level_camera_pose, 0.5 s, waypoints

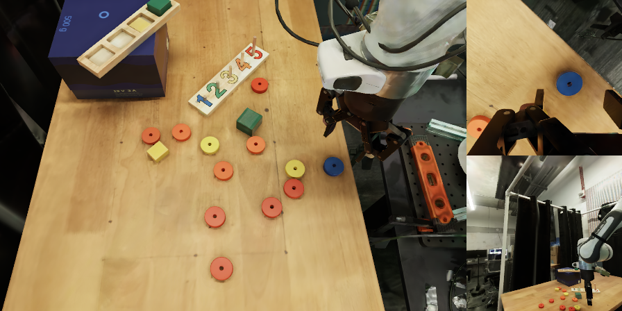R 195 481 268, 1 100 -4, 69 -3 -73, 62. Camera 554, 0 89 45, 100 0 0
R549620317501600496569497427062

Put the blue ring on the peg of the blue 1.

R548635314500600500577500436062
